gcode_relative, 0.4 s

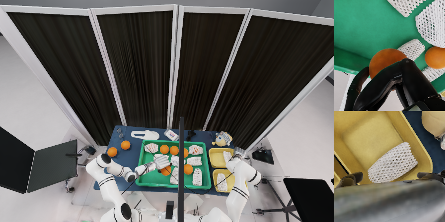R 489 -496 111, 16 24 -96, 85 -52 1, 90, tips -16 74 138, -22 151 139, -26 81 85, -45 81 83, -54 83 61. L 336 45 135, -22 -29 -93, 55 -83 13, 73, tips 15 80 132, 28 141 140, 27 81 83, 47 80 82, 56 81 61. Camera -63 30 1229, 67 3 -75, 7 -100 2

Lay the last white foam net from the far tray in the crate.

T1 G91 G1 X11.5 Y-32.2 Z0.0 A0.0 B-0.4 C-9.5 S96.3
T2 G91 G1 X-3.0 Y-13.2 Z-0.5 A0.1 B0.0 C-1.3 S50.1
